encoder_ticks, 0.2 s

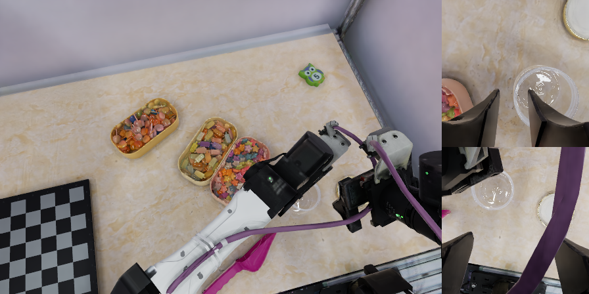R joints 0 47 57 -61 -6 -8, 203 -292 199, 62 11 -78, 18 -98 0, 86. L joints -61 139 127 -35 3 1, 291 -233 94, 28 -62 -73, -90 -43 3, 31. Camera 152 0 740, 36 -10 -93, -24 -97 1
2049,2585,2698,1356,1983,1958,86,1355,3626,3491,1648,2080,2064,31

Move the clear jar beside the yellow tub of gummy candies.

2049,2585,2698,1356,1983,1958,86,1354,3618,3515,1604,2072,2078,30
